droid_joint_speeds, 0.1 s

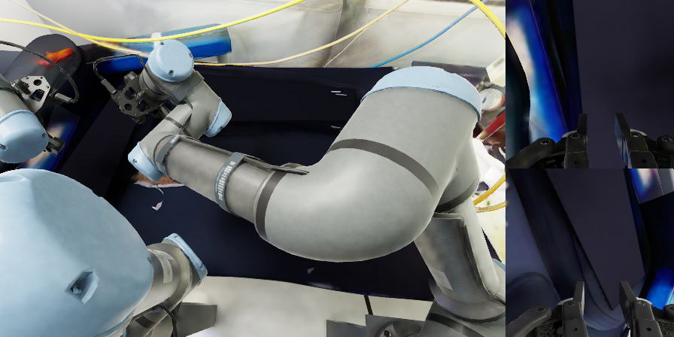R joints -30 -131 -76 -22 95 -88, 534 398 166, 24 60 -76, 42 64 64, 34. L joints -40 -80 -125 -51 96 65, 363 578 190, 7 25 -96, -25 -93 -26, 27. Camera 72 1 758, 44 10 -89, 11 -99 -6

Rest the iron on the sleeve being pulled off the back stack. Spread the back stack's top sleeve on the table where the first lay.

[-0.05, 0.54, -0.63, -0.22, -0.16, 0.46, 0.57, -0.63, -0.30, 0.32, -0.11, 0.14, -0.62, 0.70]
